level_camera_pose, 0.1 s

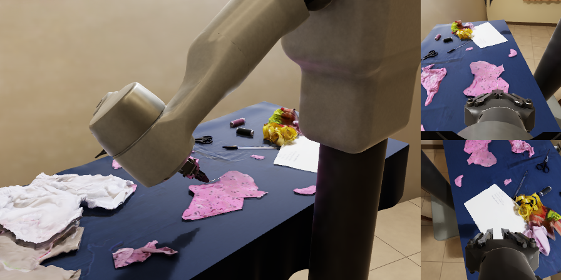R 371 475 1420, -33 93 -19, -50 0 87, 23. L -9 543 1056, 58 67 47, 63 0 -78, 1. Camera 625, 0 39 92, 100 0 0
R593619605467593481450500587023 L498636514558567547563500422001

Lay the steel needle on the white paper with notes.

R593619605467593481450500586022 L500635517557567547563500422000
